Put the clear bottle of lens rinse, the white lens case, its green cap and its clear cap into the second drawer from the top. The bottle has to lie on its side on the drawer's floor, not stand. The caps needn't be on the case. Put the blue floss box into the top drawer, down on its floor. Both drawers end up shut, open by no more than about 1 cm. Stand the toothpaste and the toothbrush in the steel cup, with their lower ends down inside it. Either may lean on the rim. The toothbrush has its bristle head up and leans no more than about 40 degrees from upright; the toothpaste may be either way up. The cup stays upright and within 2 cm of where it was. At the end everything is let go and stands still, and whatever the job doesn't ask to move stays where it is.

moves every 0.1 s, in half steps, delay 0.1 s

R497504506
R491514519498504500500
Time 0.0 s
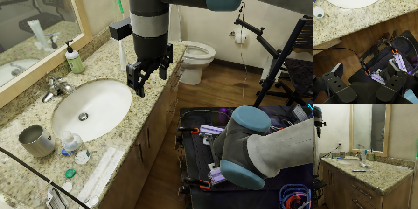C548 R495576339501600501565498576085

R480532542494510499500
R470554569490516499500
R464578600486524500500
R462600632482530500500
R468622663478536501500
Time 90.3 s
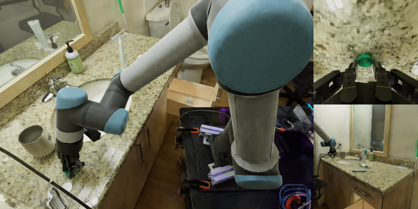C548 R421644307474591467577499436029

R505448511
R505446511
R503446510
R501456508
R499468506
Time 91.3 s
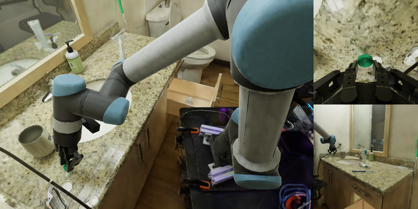C548 R423635309474591468577499436029

hold
hold
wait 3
R501502506
R502504529498506498490
R508508562497510495490
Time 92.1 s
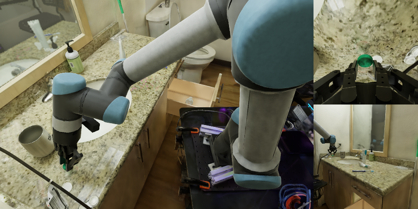C548 R422634309473591467577500436029

R516512603493518491490
R529516645490526486490
R543518686486534484490
R561520718482542481490
R583520746479550479490
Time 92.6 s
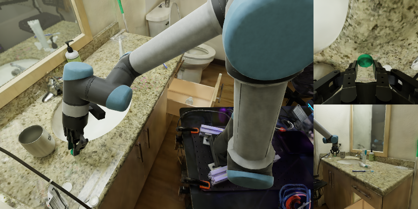C548 R425636326474591467570494429029

R572516694482540483490
R591516704480544483490
R612514713476550485490
R639514735470558484490
R618510686473548488490
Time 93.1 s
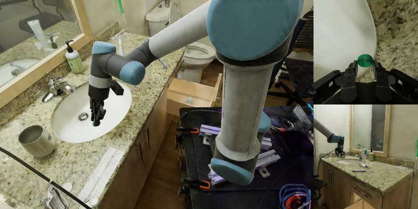C548 R437638359474589464550480416029

R639508691471554490490
R658506689467558491490
R685504697463566493490
R653504652468554496490
R668500646466558497490
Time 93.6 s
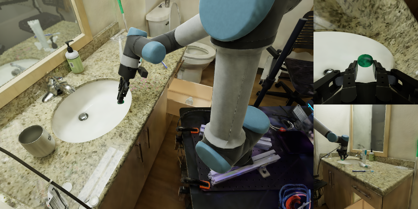C548 R458639390467585459522464409029

R679496638466562501490
R697492636463570505490
R712490630460576509490
R714486616462578513490
R708484599464576515490
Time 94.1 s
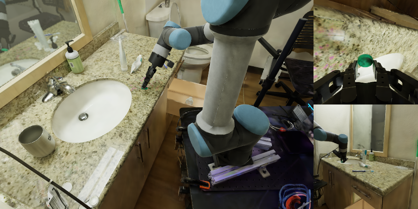C548 R486638412452577458493448415029

R697482581467574518490
R681482565469570518490
R663482551473564519490
R640482539477556517490
R617484528482548516490
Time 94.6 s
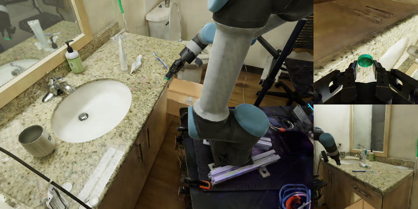C548 R514635426431565468469434432029

R592488521486538514490
R565492511490528511490
R542496506493518507490
R522498501495510503490
R510500497498506502490
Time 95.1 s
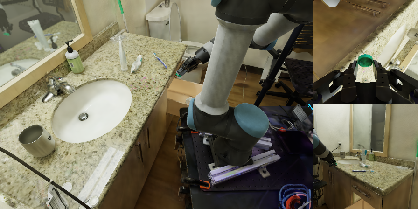C548 R528633429422559478461427443029

R505500497
R501502496
R499502496
R499502496
hold
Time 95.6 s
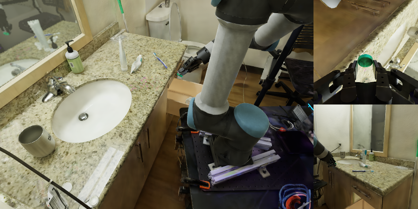C548 R529633429421558479461427444029

hold
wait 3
R501504506502496500490
R507518521508490499490
R514540544517482496490
R520568571527470494490
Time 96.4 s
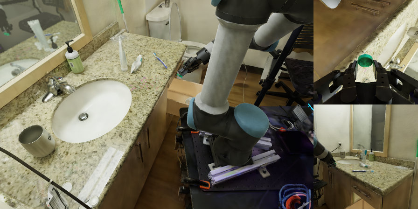C548 R529633429421558479461427444029

R527602601538458491490
R527638625548446490490
R527676645556436488490
R523712659562426488490
R515676623548442490490
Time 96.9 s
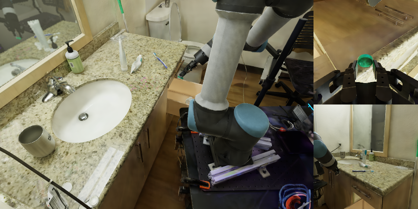C548 R533649444430566475473442423029

R509700624550436489490
R501726623552432489490
R499684597542446492490
R493716598546438490490
R485738593548434490490
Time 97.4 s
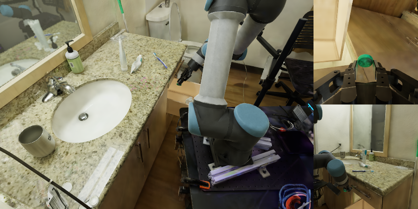C548 R534679463442577473499466406029

R486692571537446493490
R481714566540442491490
R476722555540442491490
R473732549540440491490
R473726539538442491490
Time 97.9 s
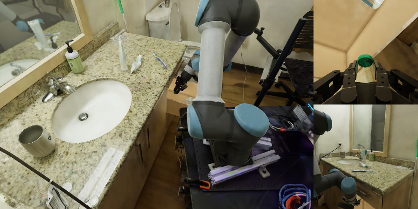C548 R532711475454585475527486405029

R474698525531450492490
R480650515523462493490
R487600506515474496490
R492560503508484497490
R496532501504492499490
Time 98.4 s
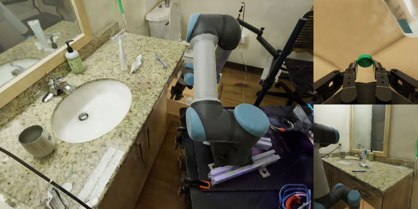C548 R529736479462590478547498412029

R496518499
R498510500
R498508500
R498506500
hold
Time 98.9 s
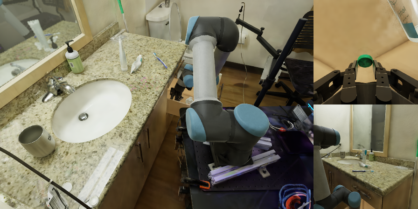C548 R528740479463590478550500413029

hold
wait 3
R496508501
R492520503
R489530505
R485538506
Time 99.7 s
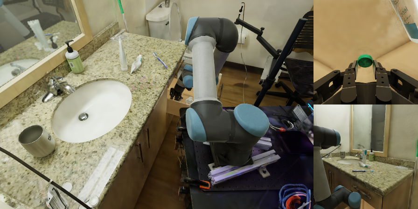C548 R528741479463591478550500414029

R485542508
R483544508
R483544508
R483544508
R485534506
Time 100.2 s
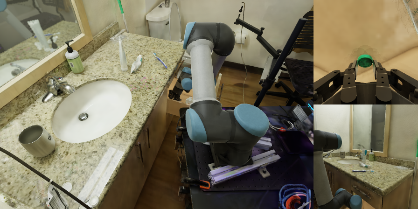C548 R526747480464591478551500414029

R490524503
R494514501
R496506501500500500516
R498502500500500500516
R498500500500500500516
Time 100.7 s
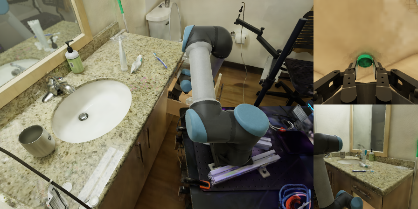C548 R524751480464591478551500414029

R498500500500500500516
R500500500500500500516
hold
hold
hold
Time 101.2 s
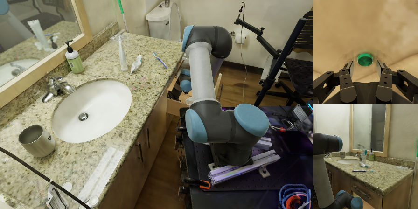C548 R524751480464591478551500414045

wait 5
R504488499
R508478497
R513466496
R515458494
R517454494500500500517
R519452495500500500517
R519450495500500500517
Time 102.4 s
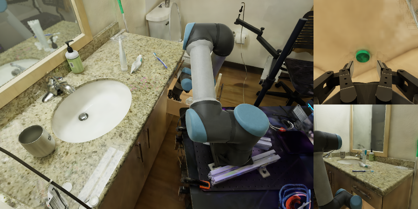C548 R525747480463591478551500414046

R519450495500500500517
R515462494500500500507
R511472495
R508482497
R504490499
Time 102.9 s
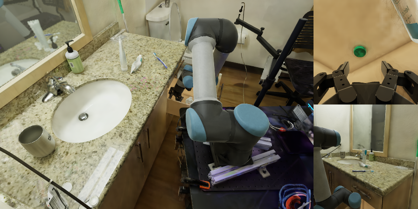C548 R528741479463590478551500414062

R504492501
R502494500
hold
hold
hold
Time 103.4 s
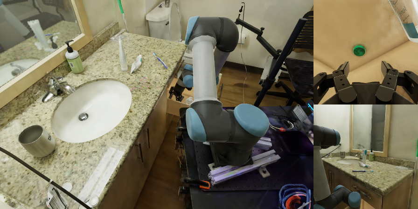C548 R528740479463590478551500414062

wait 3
R507488511500504500500
R523446539500512502500
R550382576499524506500
R583304614499538510500
R575324601499534508500
R603266617498544512500
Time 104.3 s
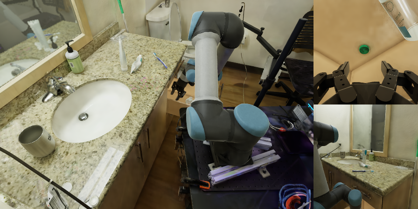C548 R533728486460590481543500410062

R581320586499534510500
R608260594496544512500
R583312570499534510500
R611250572496544512500
R586304552499534510500
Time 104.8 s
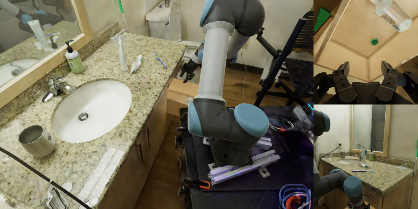C548 R547697500452587488524500403062

R609250547498544512500
R584306534499534510500
R599266526498540512500
R603248514498542514500
R582296507498534512500
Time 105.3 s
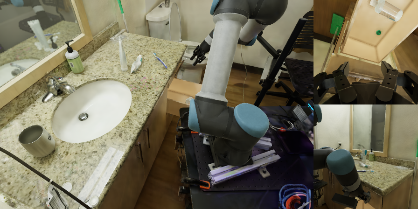C548 R560668506447585496507500400062

R577304498498534512500
R557348496499526508500
R539392495499518506500
R525432497499512504500
R514462500500506502500
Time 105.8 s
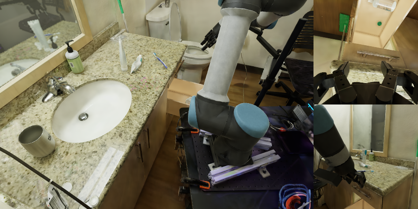C548 R572638506442581505489499401062

R508480501
R504488503
R502492502
R500494502
R500496502
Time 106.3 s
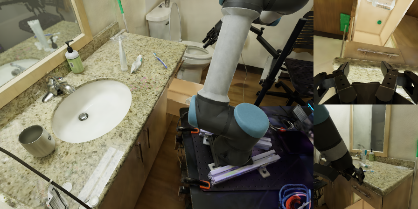C548 R574635506442581506487498401062

hold
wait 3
R484504502500494498500
R441504504503478494500
R374508507506454489500
R296512502509424481500
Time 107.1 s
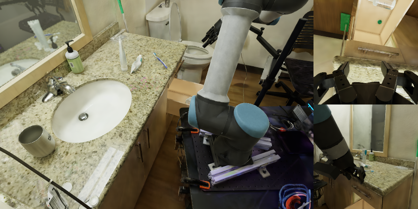C548 R571634506442581505490499401062

R223514490511396475500
R263512488509410479500
R222512466511394477500
R294510470508422485500
R251510446508404483500
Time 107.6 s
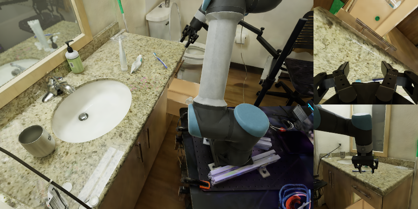C548 R537635506453587486534503406062

R216508421511390481500
R267508430508408485500
R246506409510398483500
R254504396508400485500
R310504415508422489500
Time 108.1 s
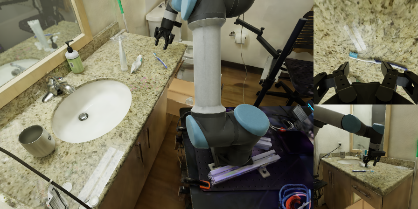C548 R500635497472592472575503434062

R326504414506426489500
R368504429505442493500
R408506447503460494500
R442506466501474496500
R468508480500486498500
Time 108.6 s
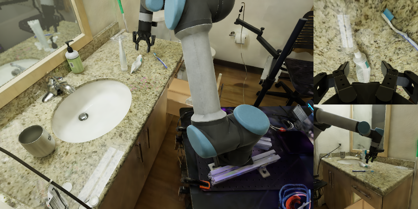C548 R476634485487594468593501464062

R485508490498492498500
R493508493
R497508495
R498508498
R500506498
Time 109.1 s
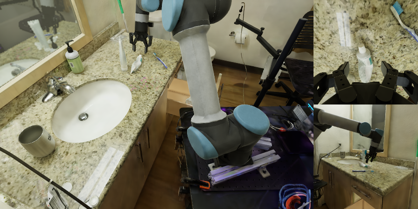C548 R473635483489594467595500468062

R500504500
hold
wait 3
R499510496
R495520491502496500500
R494530487502494500500
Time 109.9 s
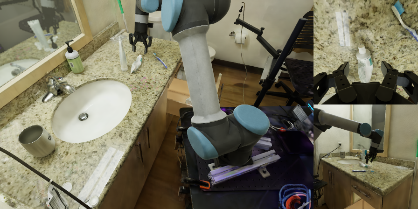C548 R473635483490594467595500469062

R492534485500492500500
R492538485500494500500
R492542483
R492546483500496500500
R494544483
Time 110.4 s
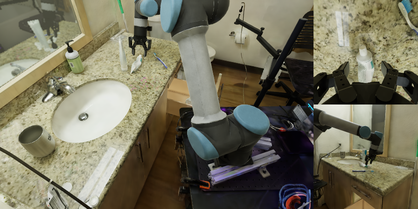C548 R472640481490594467596500471062

R496538485
R498532488
R497522490
R499516492
R499510494500498500460
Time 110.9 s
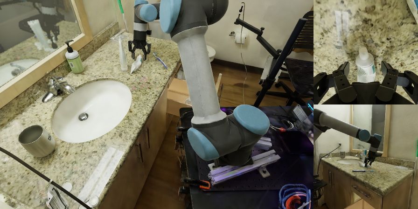C548 R471645480491594467596500472062

R501508496500498500460
R501506496500500500460
R500504498
R500504498498500500460
R500502498498500500464
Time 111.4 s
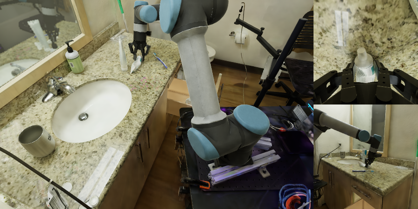C548 R471646479491594467596500473037

R500502498498500500467
R500500498500500500467
R500500498500500500467
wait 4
R500488500
R500476500
R500464500
R500454500
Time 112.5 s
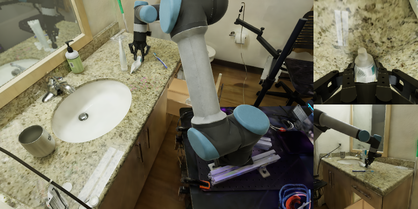C548 R471646479491594467596500473033

R500446502
R500442502
R500440502
R500440502
R497450504
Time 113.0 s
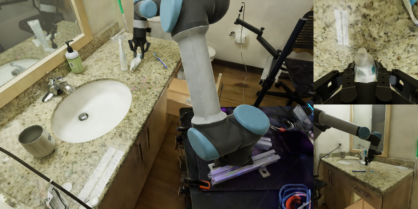C548 R471640479491594466596499473033

R497462504
R497472504
R499480504
R499484504
R500486502
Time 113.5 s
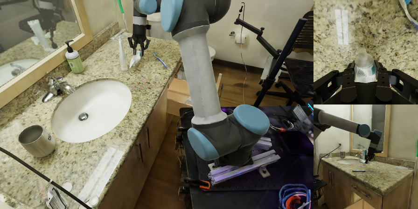C548 R471636479491594466596499473033

R500488502
R500490502
R500494502
hold
hold
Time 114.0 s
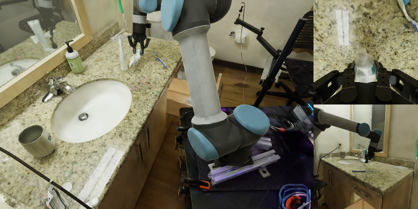C548 R471634479491594467596500473033

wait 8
R499490492499498504490
R496458467502492518490
R493410430503486537490
R489358387510476560490
R489316345515468579490
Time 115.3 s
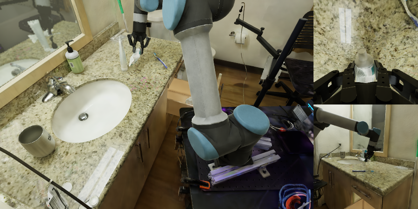C548 R471630476486593467597506475032

R492346368515474567490
R493336344522470574490
R493338328528470576490
R495340314533468581490
R497354318536470576490
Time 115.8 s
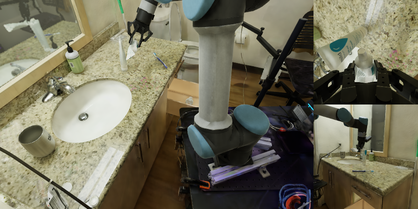C548 R469606454456585471590543492032

R498388350532476561490
R500426395523484541490
R500456437515490526490
R501478466508496513490
R500488484503498506490
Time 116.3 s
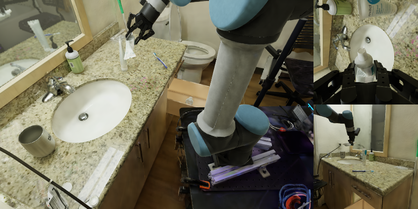C548 R469590434437574475574567509032

R501494492
R501496496
hold
hold
hold
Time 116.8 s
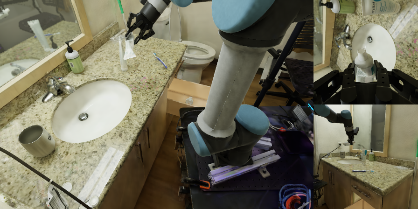C548 R469589432435572476572569510032

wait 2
R488502498504496503490
R457500492513484508490
R406500477526466518490
R345498453542446532490
R285496418558424546490
R235494373570406560490
R281494387558422550470
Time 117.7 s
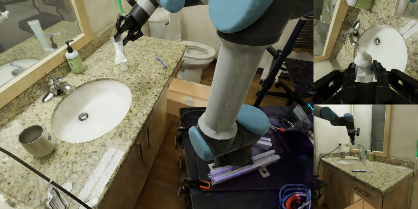C548 R453589427432568473559573535030

R263492342563414559470
R328494373546436545470
R304492324555422556490
R354494359540442544490
R329494301551426557490
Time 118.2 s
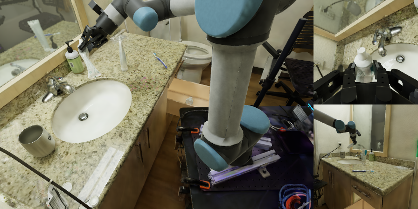C548 R424588409428559464522568570030

R370496341538442546490
R354496282544428559490
R392498328534444545490
R385498276539434558490
R392500243539428566490
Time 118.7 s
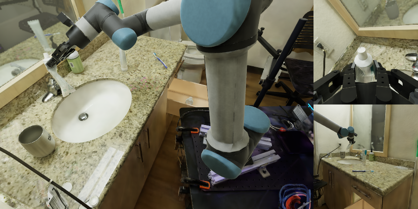C548 R400587380428548450475548584030

R416500287533442555490
R428502274531440557490
R447502295527448552490
R461504329520456543490
R474502377514470530490
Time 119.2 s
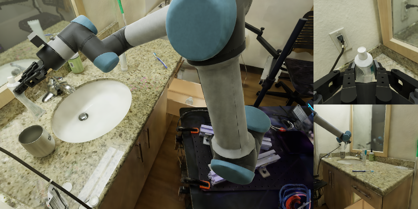C548 R388587347433538436439522576030

R484502423509482519490
R492502458505490511490
R495502479503494505490
R495502489
R497502494
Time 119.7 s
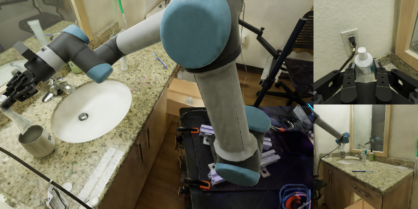C548 R385587335436534431430511570030

R497502495
hold
hold
hold
hold
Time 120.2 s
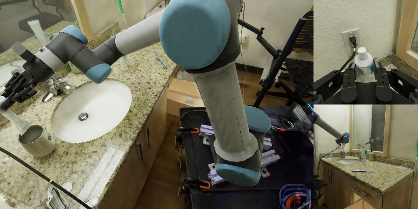C548 R385587334437534430429511569030

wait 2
R502512502
R502524500
R504534499
R504544499
R504548499
R505550497
R505544497
